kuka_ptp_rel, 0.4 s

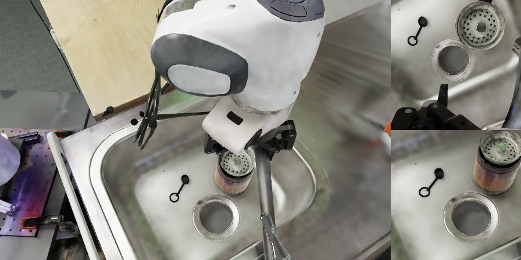R joints 3 17 -9 -105 4 121 77, 629 -56 97, 1 2 -100, 100 8 1, 87. Camera 550 -322 610, -2 53 -85, 100 5 0

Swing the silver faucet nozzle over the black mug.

PTP_REL {A1 0.67, A2 -0.24, A3 -0.77, A4 -0.46, A5 0.35, A6 0.45, A7 -0.69}
GRIP(87.6)
